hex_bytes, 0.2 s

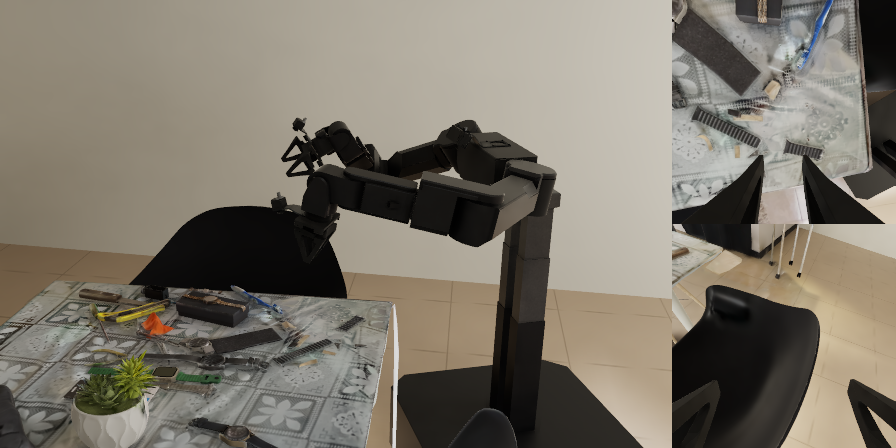R -135 620 2174, -86 51 -9, -19 -14 97, 99. L -54 646 1578, -19 98 8, 36 -1 93, 30. Base. Camera 819, 0 34 94, 100 0 0

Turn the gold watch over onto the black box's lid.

800800800800800800024800800800800800800AFB87C7ED7F8
